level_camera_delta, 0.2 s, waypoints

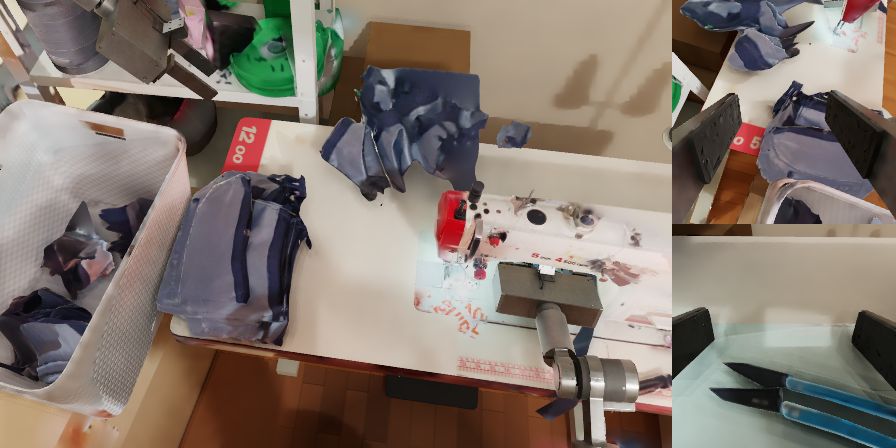R 382 914 503, 16 41 90, 98 0 -17, 94. L -210 627 661, 63 77 -2, 14 -14 -98, 58. Camera 930, 0 85 52, 100 0 0

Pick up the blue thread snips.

R494501491499500499500 L497504501499499501501
